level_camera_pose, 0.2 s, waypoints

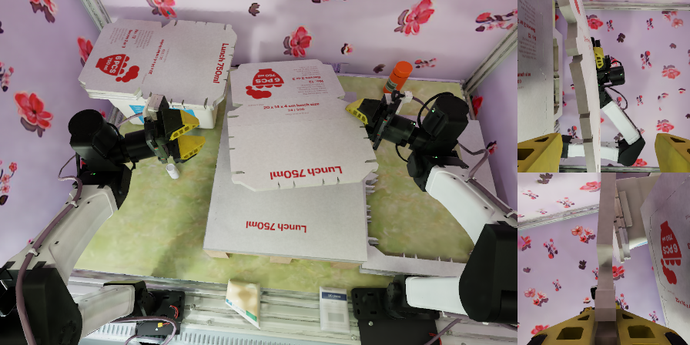R 194 550 401, -85 8 52, -2 98 -18, 8. L -131 509 324, 96 0 27, -1 -100 2, 59. Camera 803, -1 91 41, 100 2 0
R548638350415508552498598482008 L467627331596500527499400502059

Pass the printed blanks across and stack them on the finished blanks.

R546628350410502544500600495000 L467627331596500526500400502059
